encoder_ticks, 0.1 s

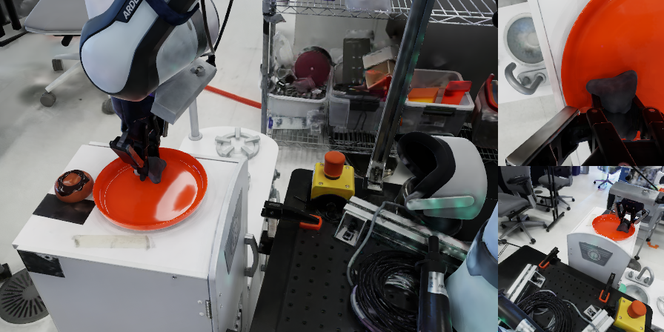R joints 14 21 -22 -124 12 143 -11, 564 -75 23, 1 0 -100, 8 100 0, 31. Camera 231 461 555, 21 -72 -66, -96 -28 0
2211,2284,1799,639,2184,3680,1922,31

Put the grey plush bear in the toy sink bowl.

2226,2232,1775,645,2150,3618,1958,0
